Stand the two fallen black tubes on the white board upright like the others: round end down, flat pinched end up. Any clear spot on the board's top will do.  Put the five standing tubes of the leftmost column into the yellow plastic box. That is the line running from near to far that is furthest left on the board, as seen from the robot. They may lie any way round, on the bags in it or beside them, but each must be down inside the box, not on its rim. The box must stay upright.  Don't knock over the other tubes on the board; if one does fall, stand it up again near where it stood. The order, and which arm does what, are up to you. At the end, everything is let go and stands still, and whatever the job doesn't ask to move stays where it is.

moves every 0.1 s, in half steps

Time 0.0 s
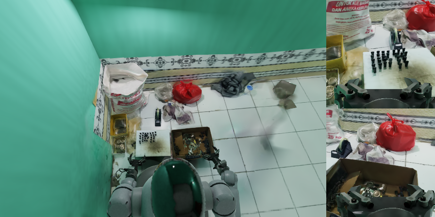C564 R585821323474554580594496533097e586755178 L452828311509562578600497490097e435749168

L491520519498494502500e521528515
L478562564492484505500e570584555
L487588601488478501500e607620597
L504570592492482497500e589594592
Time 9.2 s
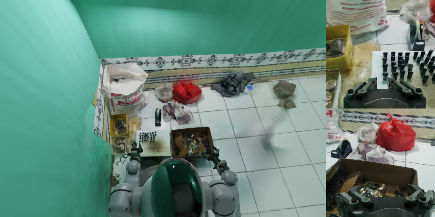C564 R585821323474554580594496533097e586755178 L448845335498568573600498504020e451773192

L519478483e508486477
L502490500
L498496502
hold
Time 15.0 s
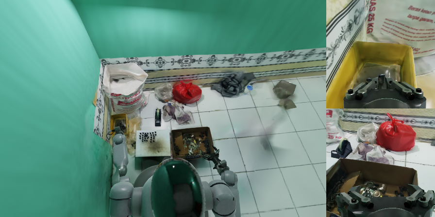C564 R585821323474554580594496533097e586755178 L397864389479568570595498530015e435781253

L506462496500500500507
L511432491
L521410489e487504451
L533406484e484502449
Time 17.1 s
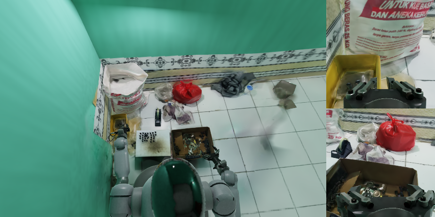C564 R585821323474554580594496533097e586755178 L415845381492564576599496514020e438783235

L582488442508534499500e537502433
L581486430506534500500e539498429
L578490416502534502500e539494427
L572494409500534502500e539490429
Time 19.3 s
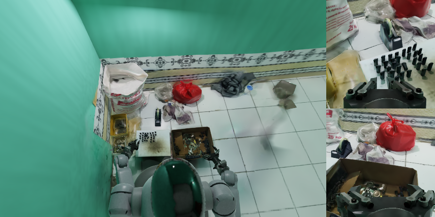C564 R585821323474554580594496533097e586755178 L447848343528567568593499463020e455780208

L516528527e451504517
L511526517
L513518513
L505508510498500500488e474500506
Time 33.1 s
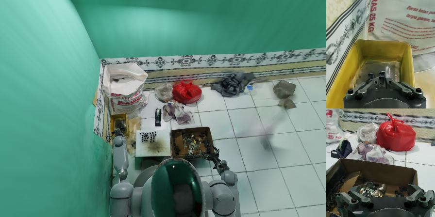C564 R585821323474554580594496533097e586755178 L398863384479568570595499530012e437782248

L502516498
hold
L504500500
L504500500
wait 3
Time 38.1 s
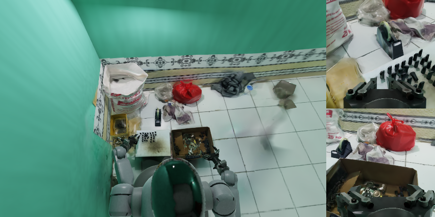C564 R585821323474554580594496533097e586755178 L447849356536567565589498454020e453784224

L518526527e457500511
L509524515
L513516513
L507508510500500500488e476498504
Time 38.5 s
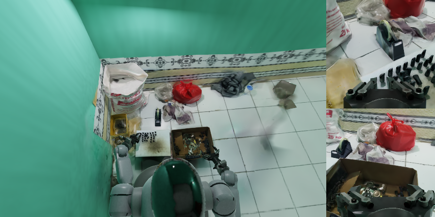C564 R585821323474554580594496533097e586755178 L449853359536567565588498453020e449784226

L504504504500500500488e476498498
L500504496498502502492
L502506496
L502506496
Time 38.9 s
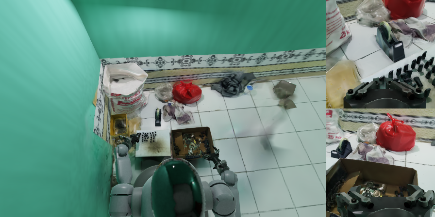C564 R585821323474554580594496533097e586755178 L449852360536567565588498453010e445784225

L500506496
L500496498
L500488498
L494448500
L489408509e447490486
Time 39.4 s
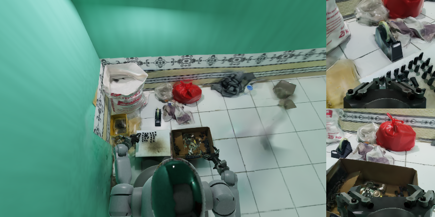C564 R585821323474554580594496533097e586755178 L449847359536568563588496453010e444784224

L489426515e451490489
L496472506
L506498500
L502496502
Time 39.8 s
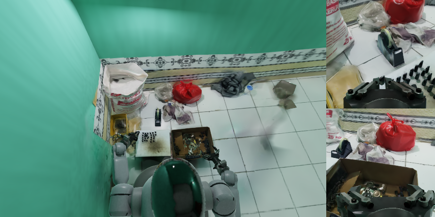C564 R585821323474554580594496533097e586755178 L448841360536568564588498453010e439782223

L502494504
L502494504
L502496504
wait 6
L494500506500496500500e500500502
L477500522502488498500e500502506
L454500537506478498500e501502512
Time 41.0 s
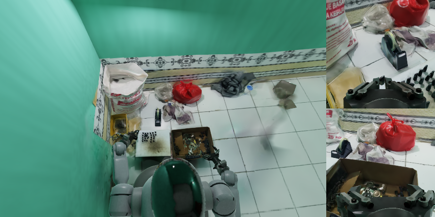C564 R585821323474554580594496533097e586755178 L447840362534567566590498456010e439783224

L429506547506468500500e499502518
L409510550504460500500e498502524
L395514549502454498500e498502528
L386522538500452498500e498502530
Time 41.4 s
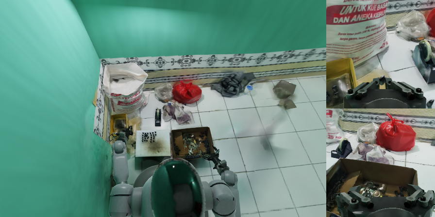C564 R585821323474554580594496533097e586755178 L430841374514563576599498483010e439783228

L383528524496452500500e498502530
L388534510494454500500e498502528
L402532501492458501500e498500526
L417534490492464499500e498500522
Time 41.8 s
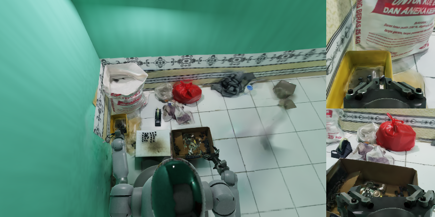C564 R585821323474554580594496533097e586755178 L407847377488566574598498518010e439783234

L439524488494474498500e497500516
L461518489494486500500e499500510
L482508495498494502500e498500504
L490502497
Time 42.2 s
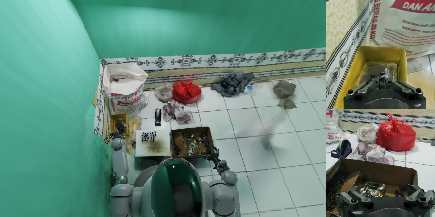C564 R585821323474554580594496533097e586755178 L399850376480568570595498530010e438783236

L496502496
L496502498
L498502496
L498502496
L498502498
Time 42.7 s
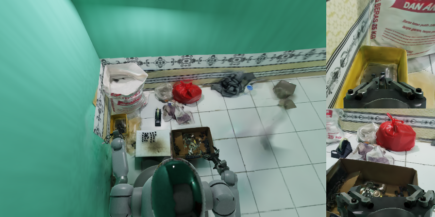C564 R585821323474554580594496533097e586755178 L399850376479568570595498530010e438783237

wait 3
L494520504e497500510
L483558513e494498532
L477590516e493496549
L484582507e495496542
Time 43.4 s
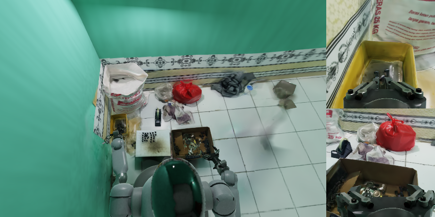C564 R585821323474554580594496533097e586755178 L395861379479567571595499530010e437783242

L494544498e499498520
L500512500
L500498504
hold
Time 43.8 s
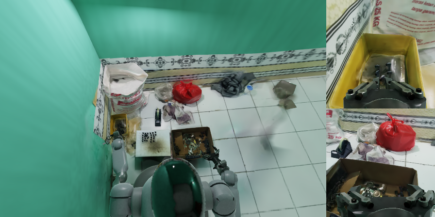C564 R585821323474554580594496533097e586755178 L395864379479568570595499530010e437783244

hold
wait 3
L500498500500500498508
L500496500500500498508
L504462498500500500506
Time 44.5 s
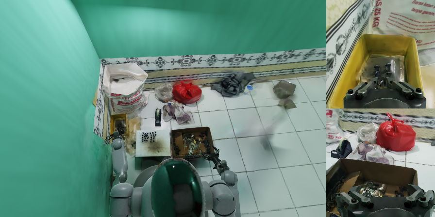C564 R585821323474554580594496533097e586755178 L396863379480569570595498530016e437783243

L510428493e481498463
L523408488e481498451
L535406484
L530442492
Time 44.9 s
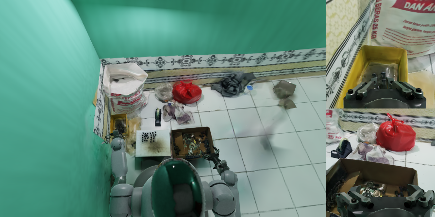C564 R585821323474554580594496533097e586755178 L399849376479569569595498530017e436783236

L512476499
L502500496
L500504496
L500502496
hold
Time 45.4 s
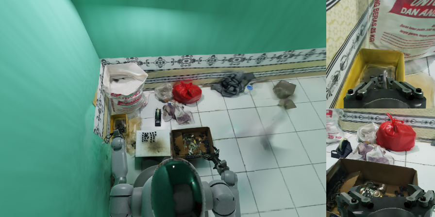C564 R585821323474554580594496533097e586755178 L400846376479568570595498530017e436783235

hold
hold
hold
L504500502e500500500
L516498505e502500502
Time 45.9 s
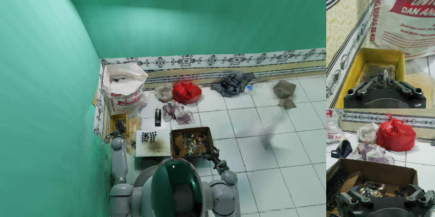C564 R585821323474554580594496533097e586755178 L401846376479568570595498530017e436783234

L539494509500498500500e504502502
L561490512500496498500e508502501
L581490512500496496500e512502501
L593488510500496496500e512502501
